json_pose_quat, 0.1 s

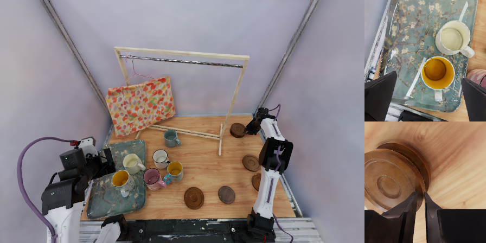R 546 -435 54, 46 -3 -89, -67 -66 -33, 12. L 213 364 281, 72 21 -66, 28 -96 0, 90. Camera -55 1 873, 66 1 -75, -1 -100 -3
{"right": {"position": [0.546, -0.435, 0.054], "rotation": [0.082, -0.884, 0.401, -0.224], "gripper": 0.012}, "left": {"position": [0.213, 0.364, 0.281], "rotation": [0.057, -0.902, -0.127, -0.409], "gripper": 0.090}}

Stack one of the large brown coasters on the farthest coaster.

{"right": {"position": [0.550, -0.437, 0.035], "rotation": [0.084, -0.885, 0.401, -0.221], "gripper": 0.000}}
